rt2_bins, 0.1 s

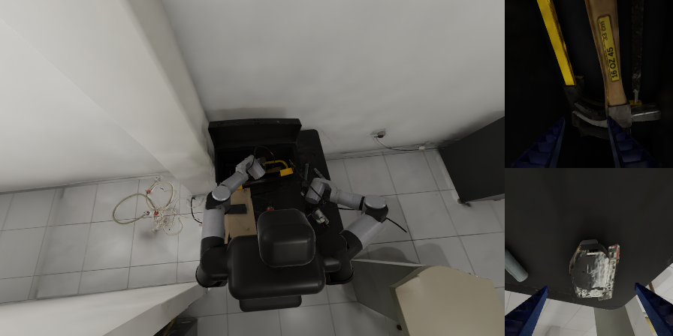R 223 -320 85, -18 -16 -97, 50 -87 6, 102. L 530 90 99, 32 15 -94, -95 12 -30, 50. Camera 49 56 1369, 35 -1 -94, -9 -100 -2

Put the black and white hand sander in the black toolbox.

0 128 128 128 128 128 128 0 128 128 128 128 128 128 127
